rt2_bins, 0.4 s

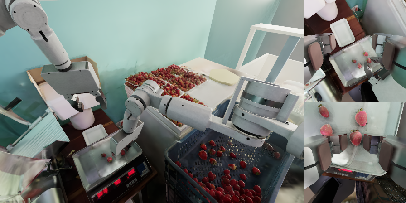R 518 174 134, 23 25 -94, 74 -67 0, 45. L 603 300 393, 37 5 -93, 14 -99 1, 100. Base. Camera 60 0 857, 78 1 -62, 1 -100 -1

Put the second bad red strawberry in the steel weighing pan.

0 130 128 138 128 129 127 127 128 128 128 128 128 128 1 128 128 128
